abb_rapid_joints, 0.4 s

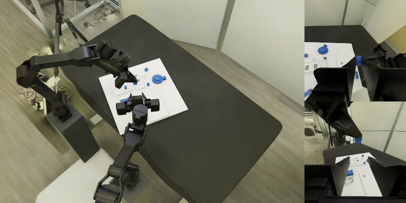R joints 25 54 24 18 -24 -5, 267 -44 213, 64 75 -19, 76 -65 1, 46. L joints -31 76 69 -32 21 -12, 298 0 261, 44 -68 -58, -59 -71 38, 9. Camera -127 -505 1178, 37 35 -86, 68 -73 0
T_ROB_R: MoveAbsJ [25.5,54.3,24.0,18.5,-23.6,-5.1], vmax, fine, tool0;
T_ROB_R: g_MoveTo 46.1;
T_ROB_L: MoveAbsJ [-30.8,75.5,69.3,-32.3,21.3,-11.5], vmax, fine, tool0;
T_ROB_L: g_MoveTo 9.2;

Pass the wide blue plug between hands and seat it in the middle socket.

T_ROB_R: MoveAbsJ [26.8,55.7,25.0,19.1,-22.3,-4.9], vmax, fine, tool0;
T_ROB_R: g_MoveTo 45.4;
T_ROB_L: g_MoveTo 0.0;
